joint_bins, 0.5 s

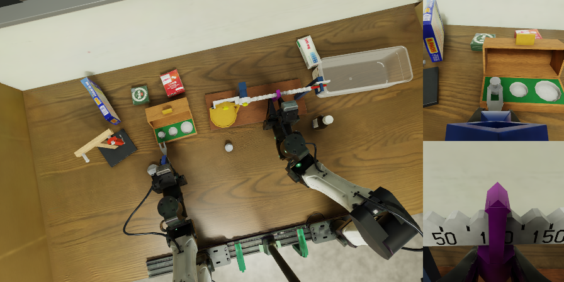R joints 27 109 48 52 29 3, 482 -102 175, 99 -5 -14, -5 -100 0, 24. L joints 6 83 17 47 1 0, 368 291 124, 94 10 -34, 10 -99 0, 14. Camera 330 135 935, 9 -1 -100, -22 -97 -1

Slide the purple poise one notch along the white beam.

127 130 128 129 127 128 0 128 128 128 128 128 128 0
